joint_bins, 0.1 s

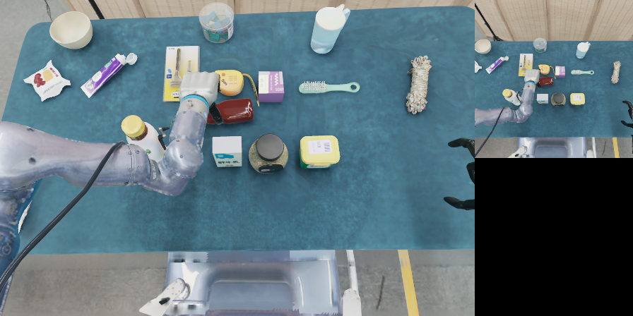R joints 16 -72 -16 -99 -74 101 -2, 310 -379 173, 37 54 -76, 89 2 45, 93, tips -33 75 127, -43 156 129, -41 81 83, -51 85 62, -65 76 51. L joints -77 -98 -21 -74 -8 60 56, 513 79 77, 3 -26 -97, 99 12 0, 78, tips -17 78 133, -9 145 145, 11 77 95, 23 85 78, 40 86 69. Camera 150 0 715, 33 4 -94, 1 -100 -4

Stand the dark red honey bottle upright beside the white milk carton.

128 128 128 128 128 128 128 244 128 128 128 128 128 128 128 128 128 128 128 128 128 128 128 128 126 128 131 129 127 128 219 128 128 128 128 128 128 128 128 128 128 128 128 128 128 128
